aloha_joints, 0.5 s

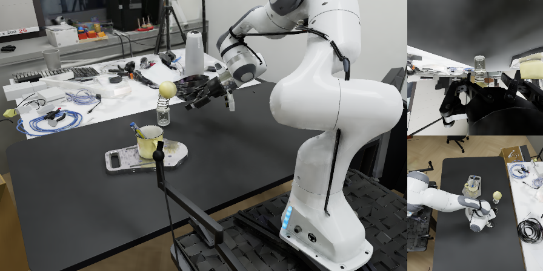R joints -40 50 28 -98 61 136 -131, 708 -21 94, 42 74 -53, -87 49 0, 88. Camera -427 556 683, 75 -43 -50, -50 -87 0
[-0.690, 0.869, 0.495, -1.718, 1.067, 2.368, -2.292, 0.99]

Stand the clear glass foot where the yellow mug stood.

[-0.652, 0.939, 0.476, -1.634, 1.026, 2.352, -2.274, 1.00]
